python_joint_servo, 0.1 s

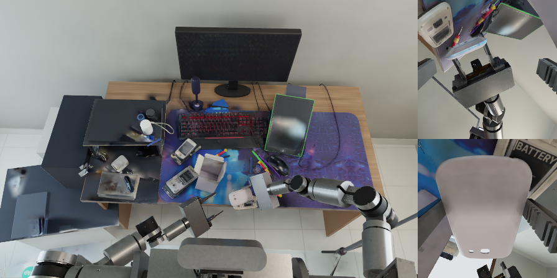R joints 165 -76 -45 64 -14 18 54, 422 -118 61, 9 59 -80, -88 -33 -34, 61. L joints -83 -95 135 -72 -147 12 21, 368 10 101, 61 -78 -15, 63 36 69, 78. Camera -44 12 1402, 48 3 -87, 4 -100 -1
right.servo_j([2.883, -1.321, -0.789, 1.114, -0.236, 0.321, 0.950])
right.gripper.move(0.061)
left.servo_j([-1.447, -1.649, 2.352, -1.254, -2.570, 0.215, 0.371])
left.gripper.move(0.078)

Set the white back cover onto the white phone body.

right.servo_j([2.890, -1.343, -0.757, 1.079, -0.510, 0.369, 1.272])
right.gripper.move(0.058)
